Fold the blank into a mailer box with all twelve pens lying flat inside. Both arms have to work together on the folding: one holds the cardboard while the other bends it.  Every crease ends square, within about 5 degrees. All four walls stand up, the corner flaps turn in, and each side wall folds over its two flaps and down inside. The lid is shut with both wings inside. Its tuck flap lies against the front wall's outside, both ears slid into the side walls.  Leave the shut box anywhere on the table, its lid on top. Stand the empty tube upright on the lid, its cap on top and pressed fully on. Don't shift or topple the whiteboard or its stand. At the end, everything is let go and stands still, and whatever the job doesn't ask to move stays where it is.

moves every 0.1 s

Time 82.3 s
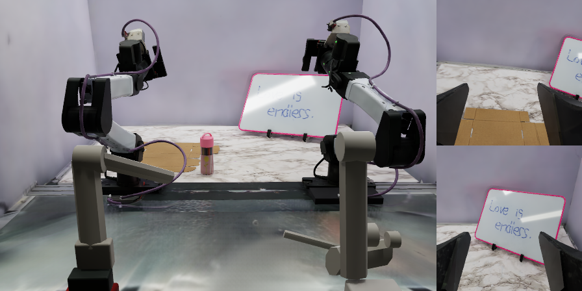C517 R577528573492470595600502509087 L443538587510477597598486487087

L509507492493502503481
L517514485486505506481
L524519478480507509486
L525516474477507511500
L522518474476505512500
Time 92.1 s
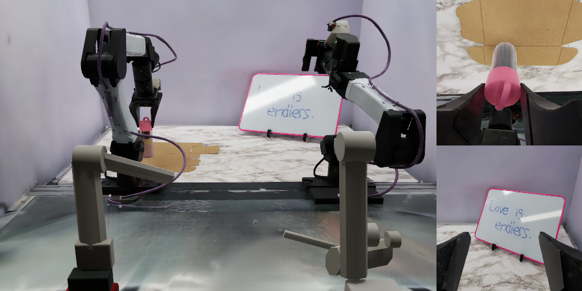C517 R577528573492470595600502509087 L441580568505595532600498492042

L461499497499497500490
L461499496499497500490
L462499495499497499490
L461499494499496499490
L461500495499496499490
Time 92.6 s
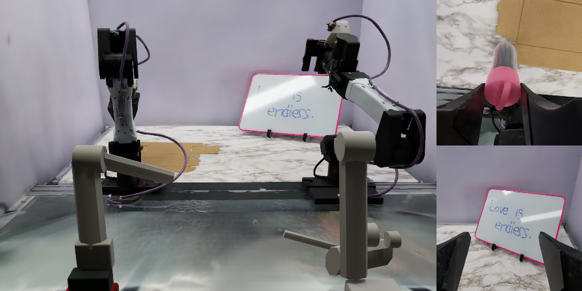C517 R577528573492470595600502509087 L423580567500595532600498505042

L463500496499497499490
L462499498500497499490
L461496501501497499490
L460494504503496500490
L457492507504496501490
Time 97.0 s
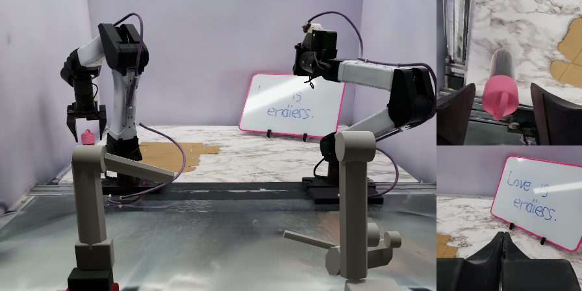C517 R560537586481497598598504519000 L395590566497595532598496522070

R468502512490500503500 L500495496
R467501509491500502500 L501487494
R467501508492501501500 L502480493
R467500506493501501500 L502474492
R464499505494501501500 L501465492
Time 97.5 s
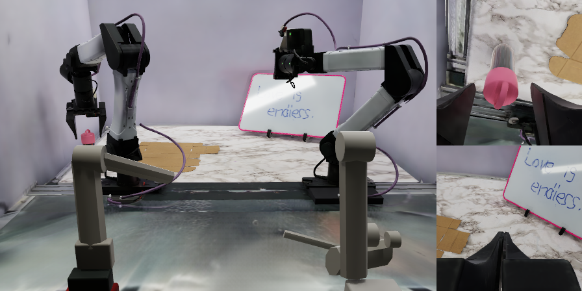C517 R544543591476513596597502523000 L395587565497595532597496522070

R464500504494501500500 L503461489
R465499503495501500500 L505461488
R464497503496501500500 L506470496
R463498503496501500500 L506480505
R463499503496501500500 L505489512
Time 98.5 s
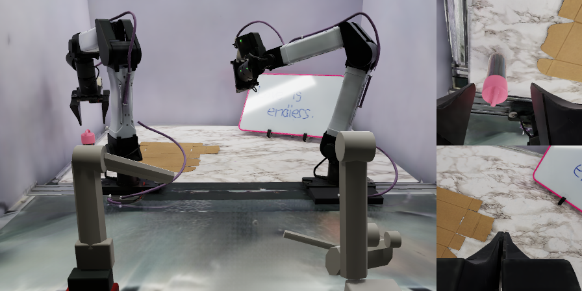C517 R512556595473533590595495531000 L397579576503596529599493513070

R461505504494499500500 L498510548501505503500
R461506506494499500500 L501512548501504503500
R460507507493499501500 L503514548501504503500
R460509507493498501500 L505515547501504503500
R460513506492497501500 L507516546501504503500
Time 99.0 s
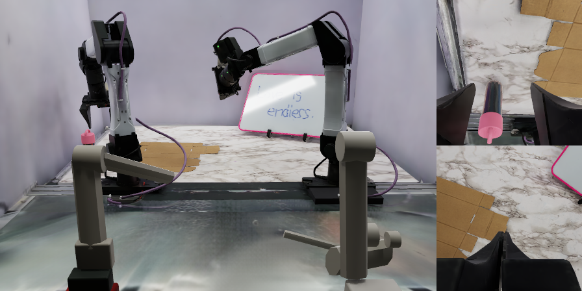C517 R498563599473542586594493533000 L399587592506596527600493504070

R460515504491497501500 L509517545501504503500
R460515504491497501500 L510517545501504503500
R460518503491497501500 L513518544501504503500
R462521502490497501500 L515520543501504503500
R463522501490497501500 L517520541501504503500
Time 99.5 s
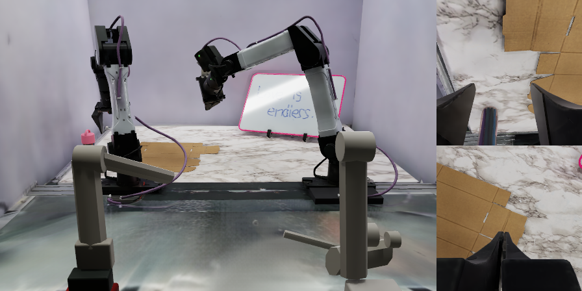C517 R484573603472552580593494536000 L405595605509596525600492495070

R464524500490497501500 L517520538501504503500
R465526500490498501500 L517519536502503503500
R467525499490498501500 L516517533502503503500
R468528498490498501500 L510510525502501503500
R471527496491498501500 L504503518502499503500
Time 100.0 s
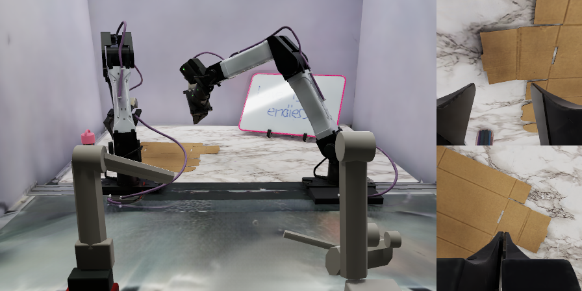C517 R474587606472562573592496539000 L412603615511597524599492488070

R474524496492499501500 L499498511502498503500
R478517495493499501500 L498496509502498503500
R480511495494499502500 L498497508501498502500
R483506495495500502500 L498497508501498502500
R485504495496500502500 L499498506
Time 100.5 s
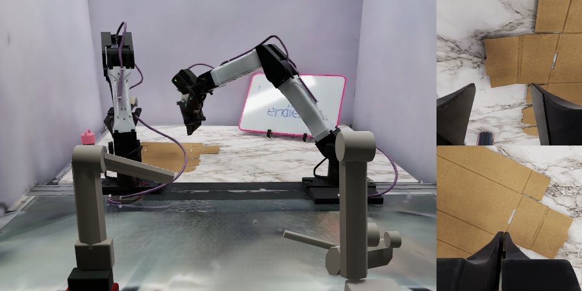C517 R468597606473568568592497540000 L411602617509596526599494489070

R486504495497500502500 L501501502
R488503495497500502500 L502503499
R489502495497500502500 L502502499
R488500496498500502500
R488500496498500502500
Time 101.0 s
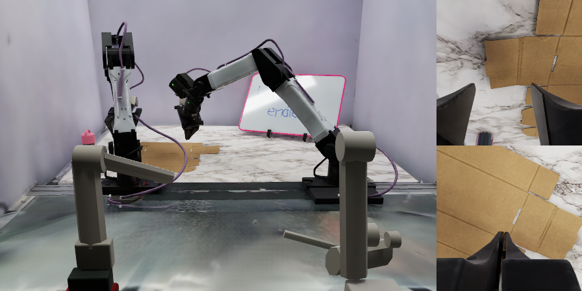C517 R466601606473571565592498540000 L412603617508596525599494490070

R489499496
R490497496
R491494496
R491492496499500503500
R491491496500500503500
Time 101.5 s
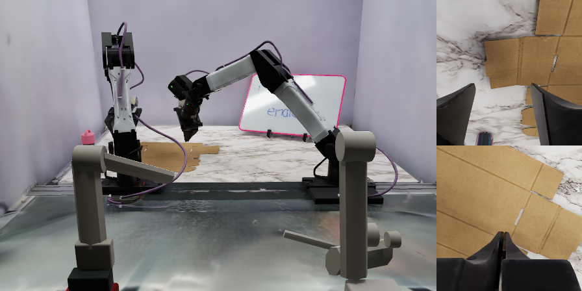C517 R466603606473572564592498540000 L412603617508596525599494490070

R492491496
R493493497
R495495498
R498498499
hold
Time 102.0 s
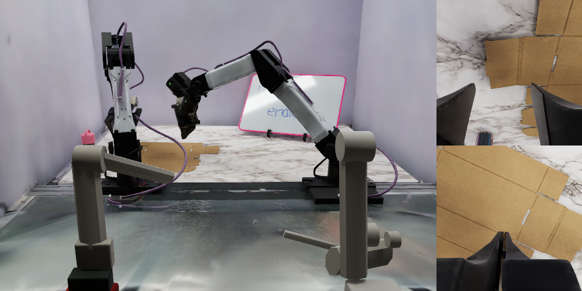C517 R463600605471571565592501540000 L412603617508596525599494490070

R502503500
R502503501
R501502501
R501502501
R501502501
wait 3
R500511501 L500510500
R498520501 L499518500
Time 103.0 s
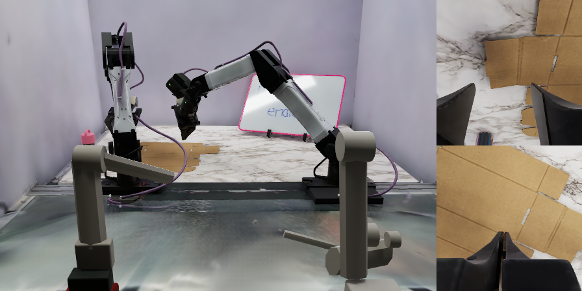C517 R463601605472571564592500540000 L412603617508596525599495490070

R498525501 L499521500
R498528500 L499524501
R498526500 L499522502
R497521501 L498519503
R496514501 L498515503
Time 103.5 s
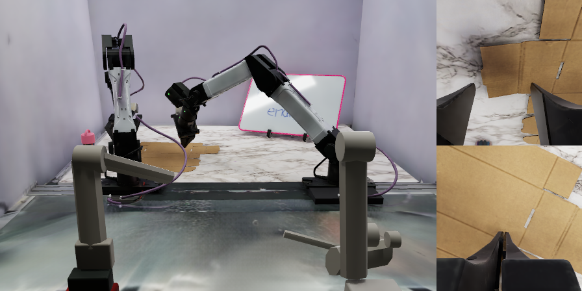C517 R463609605473572564592499540000 L412609617508597524599494490070

R498512500 L498514503
R499512500 L499514503
R499511500 L499513502
R499512500 L499514501
R500513499 L499514501
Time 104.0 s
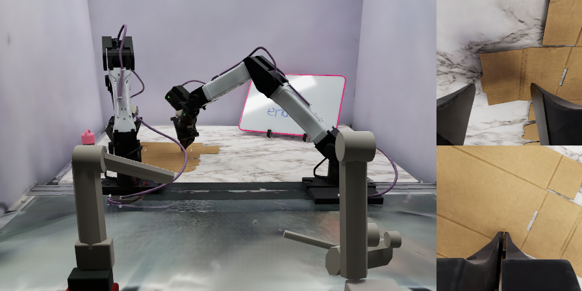C517 R462612606472572564592500540000 L412612617508597525599494490070

R500513499 L499513500
R501512499 L499513500
R500510499 L499511500
R500508499 L499509501
R500506499 L499507500
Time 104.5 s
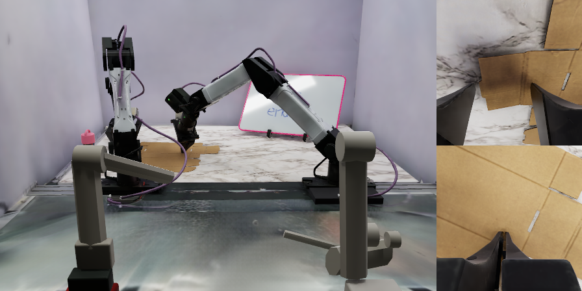C517 R462614606472571564592500540000 L412614617508596525599494490070

R500506499 L499507500
R500506499 L499506500
R500506499 L499506500
R501505499 L500506499
R501505499 L500504499
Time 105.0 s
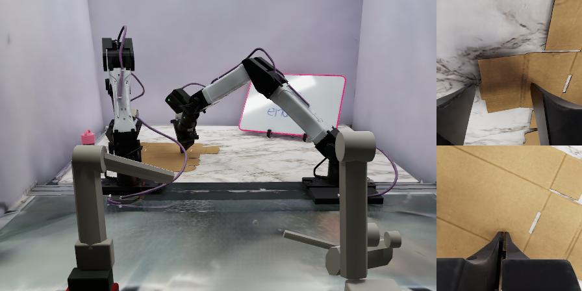C517 R462614606471570565592501540000 L412615618508596525599494490070

R502505498
R503505498
R503505498
R503505497
R503505497
R503504497
R503504497 L500502500500500499500
R503504497 L501502500500500497500
R503504497 L503502500500500497493
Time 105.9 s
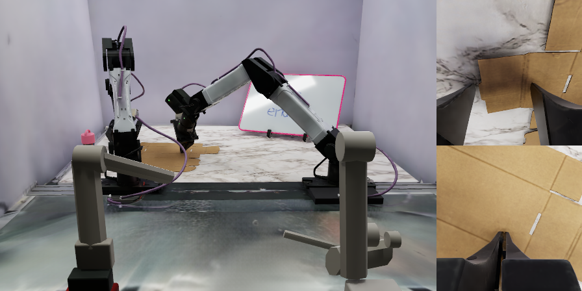C517 R462614606471570566592501539000 L412615618508596525599494490069

R503504497 L505502500500501497493
R503504497 L506502500500501498488
R503504497 L507502499499500498493
R503505497 L506501498499500500493
R503504497 L506500497499500502500
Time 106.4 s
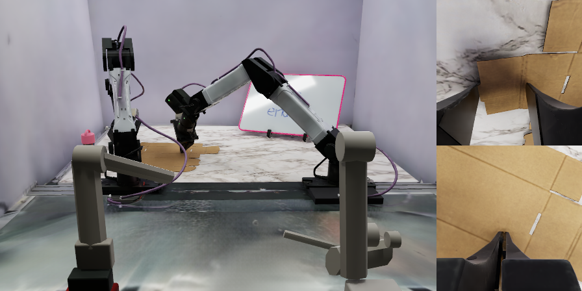C517 R462614606471570566592501539000 L412615618509596526599493490057

R503504497 L506498497499500505500
R503504497 L506496497499500508500
R503504497 L505492497504499505500
R503504498 L505488496509499501500
R503504497 L505487496511499494495
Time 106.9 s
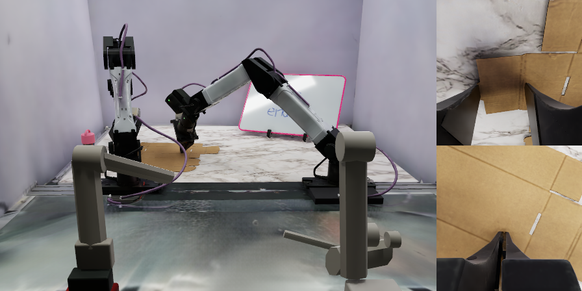C517 R462614606471570566592501539000 L413614617504595532599499489055

R503504497 L505485497511499489495
R503504497 L505484499510499485495
R503504497 L507482498511500483500
R503504498 L507480499511500483500
R503504498 L508480499512500482500
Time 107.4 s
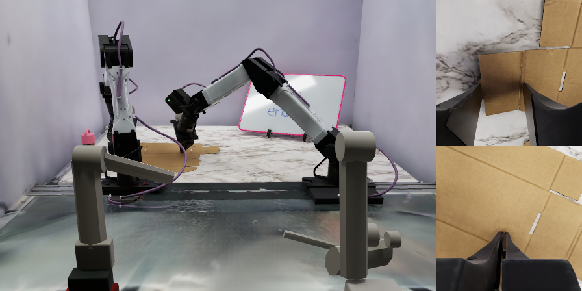C517 R462614606471570566592501539000 L411614616516589542599487491050

R503504498 L508480501513500482500
R503504498 L507480502513499482500
R503504498 L507480502513498482500
R503504498 L507480503513498482500
R503504498 L507481503513497481500
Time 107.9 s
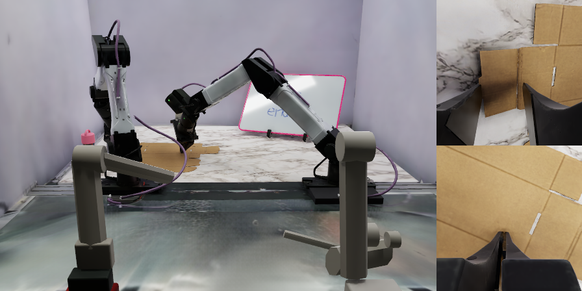C517 R462614606471570566592501539000 L410612615530579554595470491050

R503504498 L507481503513497481500
R503504498 L507481503512497481500
R503504498 L507482503512497482500
R503504498 L507483503511497482500
R504504498 L507483503511497482500
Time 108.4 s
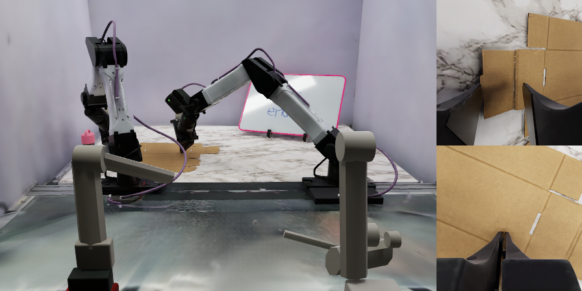C517 R462614606471570566592501539000 L409610614539565565589455492050

R503504498 L507486503511496482461
R503503498 L507488503511496481461
R503503499 L509490503511496479471
R502503499 L504490506512496480500
R502503499 L499488509510496486490
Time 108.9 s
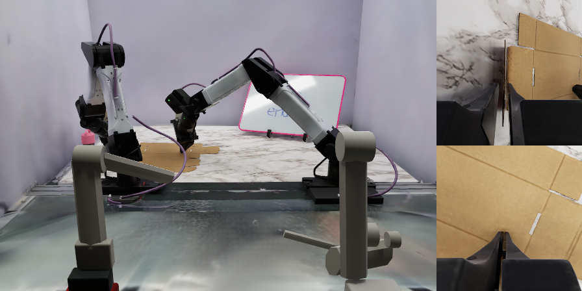C517 R462614606471570566592501539000 L411612612546550573578438494009

R502503499 L497486510509498492490
R502503499 L498483510507500496495
R502503499 L495486510506500499500
R502503499 L495486509505500499500
R502502499 L495487509505500500500
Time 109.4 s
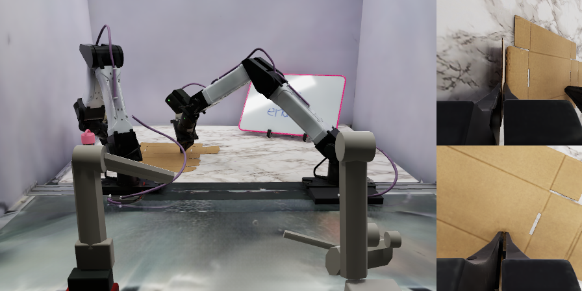C517 R462614606471570566592501539000 L411611612549545575574433492001

R502502499 L495488509504499500500
R502502499 L495489508504499501500
R502502499 L495491507503499502500
R502503499 L494493506503500503500
R502503499 L494494506502500503500
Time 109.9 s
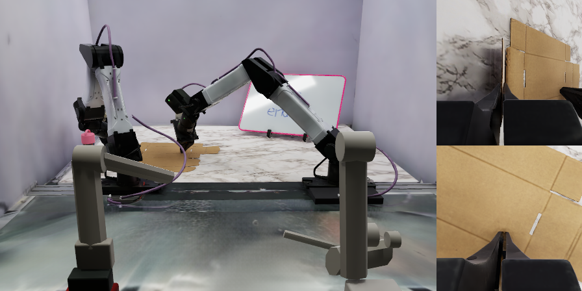C517 R462614606471570566592501539000 L411609613550543576573432491001

R502502499 L494495505502500503500
R501503498 L496498502
R501502499 L496500501500499503500
R501503499 L496501501500499503500
R501503499 L496501501500499503500
R501502499 L496500501500499503500
R501502499 L496500501
R501502499 L497500501
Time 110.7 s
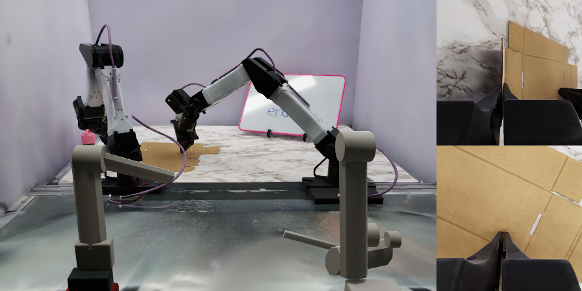C517 R462614606471570566592501539000 L411609614550542576572432490001

R501502499 L497500501
R501502499 L497500501
R502502499 L497499501
R502502499 L498499501
R502502499 L498499500
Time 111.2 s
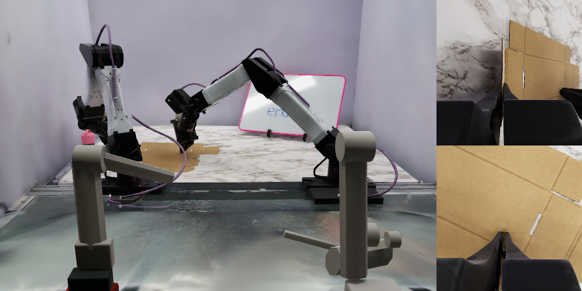C517 R462614606471570566592501540000 L411609614550543576573433490001

R502502499
R502502499
R502502499
R502502499
R502502499
R502502499
R502502499
R503487499
R503472499
R503471499
R510467493499493497500
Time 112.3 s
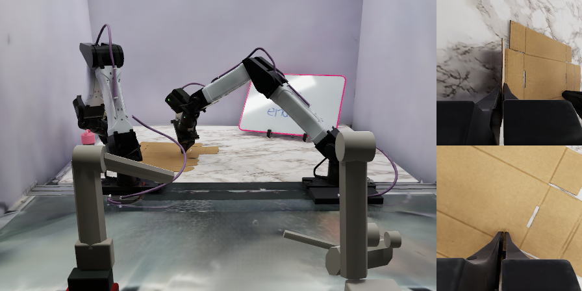C517 R463614604472573563591500541000 L410608614548543576575434490001

R514463488499486498500
R518459484499479498500 L509501498
R517455484500476499500 L518501496500500497500
R511452489502474502500 L534501492499501496500
R507449493504474505500 L548504486497501494500
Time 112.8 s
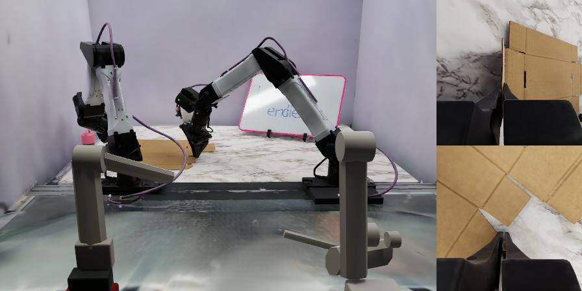C517 R476615591471586543578494563000 L408606615541543581580441491001

R504447496506473507500 L560509480495502491500
R501447497507473509500 L564512476494502490500
R498449499508473510500 L562513472493501490500
R496451500508473511500 L560513471493500490500
R496454500508473511500 L559511469494501491500
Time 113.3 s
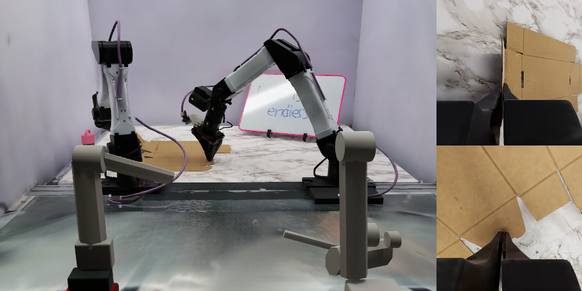C517 R487615579468592523554498584000 L425606610540541582580440491001

R497458500508473511500 L559512468494501491500
R498460499507473511500 L557514464493500491500
R497461500508474512500 L555514464492500491500
R489461508509480513500 L543514469492501492500
R488462509510481513500 L535514473492501492500
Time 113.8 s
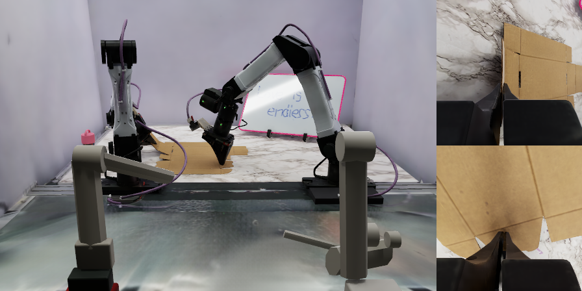C517 R497615569468595505527504596000 L439604603539539584579439492001

R486463510510482513500 L529516475491501493500
R488465509510483513500 L530519473490502493500
R484464514510488514500 L527519474490503493500
R481465517511490514500 L522519477490503493500
R480465518511491515500 L518520479490504494500
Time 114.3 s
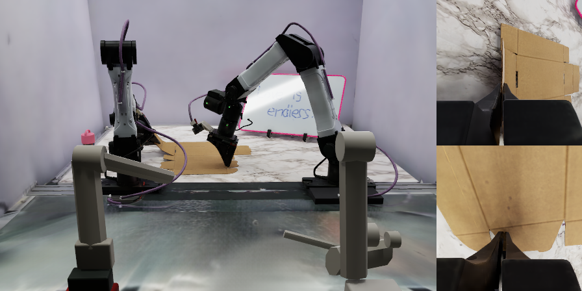C517 R502615564470595495511508599000 L443604601536538585579439494001

R480467518511491514500 L518520479490504494500
R481467517511492514500 L518520479490505494500
R479466519511492515500 L519520479490505494500
R479467518511493515500 L517519481491505495500
R479467519511493515500 L513515486492504496500
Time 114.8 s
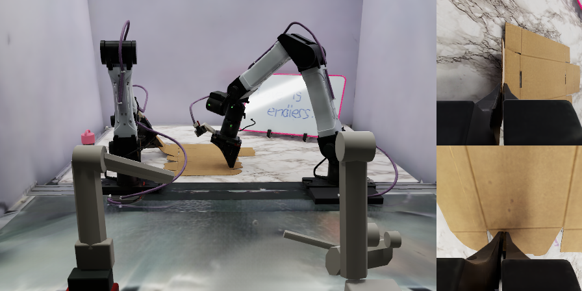C517 R505615561472596490502511599000 L445606598539540583577436495001

R477468521511495515500 L508511490494503497500
R475468523512497515500 L504507494496502498500
R473468524512498515500 L503505495497502498500
R473468525512499516500 L502504497
R472468525512500516500 L501503498
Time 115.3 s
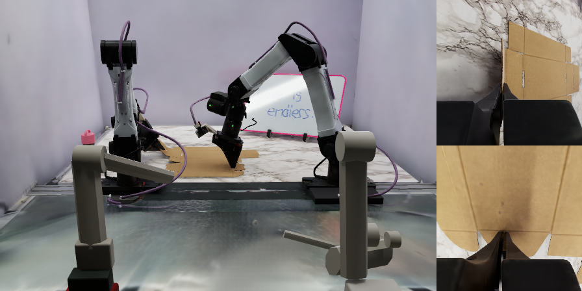C517 R506615560473596488498512599000 L447608596542542580575434496001

R472468525512500516500
R472470525512500515500
R474476522511500513500 L498499500
R477484518508500510500 L498499501
R482490515506500507500 L498499501
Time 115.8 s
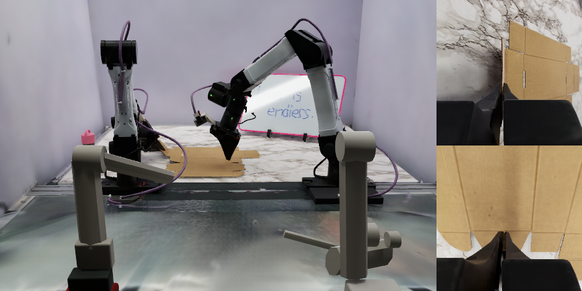C517 R502608564463593495497504600000 L447609596543543580575434496001

R488494510504501505500
R494498507503501502500
R499501503
R501502501
R502502500
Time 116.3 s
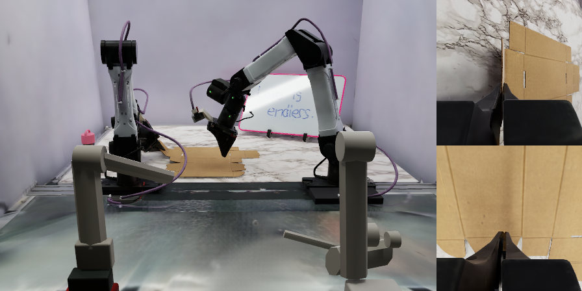C517 R500607566459591498497501600000 L447609596543543580575434496001

R502502499
R502502499
R501502498
R501502498
R501502498
R501502498
R501502498
R498513500 L500499501501500501514
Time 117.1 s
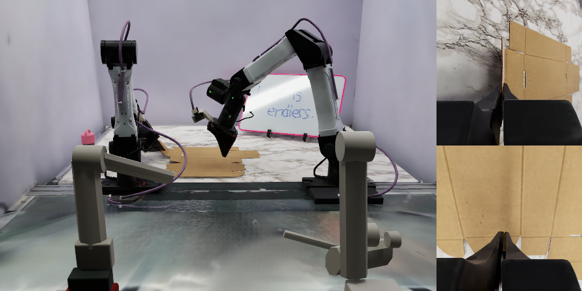C517 R500607566460592499497500600000 L447609596543543580575434496001

R496525502 L500499501501500501512
R496528503 L500499501501500501511
R498528501
R501522499 L500501499495505500500
R502518498 L501504497489511499500
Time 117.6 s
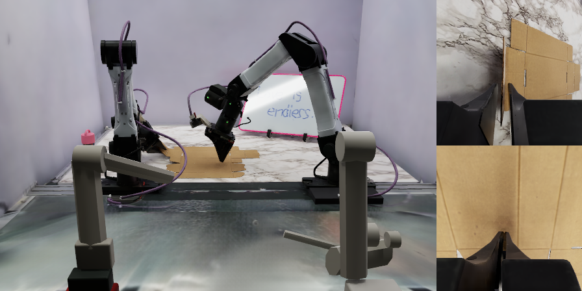C517 R497612568459591499497499600000 L448609596544545578574433497013

R504519497 L503504496484517497500
R506520496 L504503494482521496500
R507518495498499498500 L507508486478523495500
R507516494498499498500 L511513476474524494500
R507514494498499498500 L510512476475523493500
